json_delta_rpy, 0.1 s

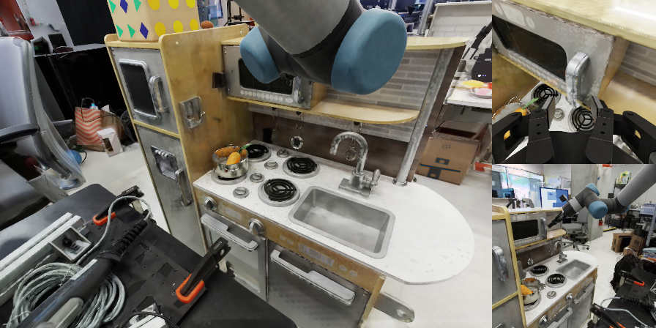R 769 -36 412, 60 47 -64, 62 -79 0, 44. Camera 195 -331 571, 63 55 -54, 63 -78 -5

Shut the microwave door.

{"arm": {"position": {"x": -3.6, "y": -2.4, "z": 4.0}, "grip": 0.99}}
